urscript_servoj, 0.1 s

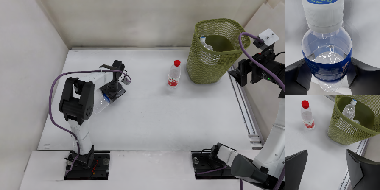R joints -26 66 98 -67 -44 -40, 269 -317 394, 83 36 -42, 49 -84 24, 72. L joints -19 115 80 -51 -11 25, 346 238 25, 11 16 -98, -67 -72 -19, 54. Camera -110 41 852, 50 0 -87, -1 -100 0
servoj([-0.4497, 1.1441, 1.7113, -1.1630, -0.7638, -0.7045]) # right
rq_move(49) # right
servoj([-0.3233, 2.0059, 1.3991, -0.8957, -0.1870, 0.4368]) # left
rq_move(101) # left

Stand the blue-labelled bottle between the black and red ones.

servoj([-0.3264, 1.9320, 1.4408, -0.9480, -0.1538, 0.4307]) # left
rq_move(219) # left
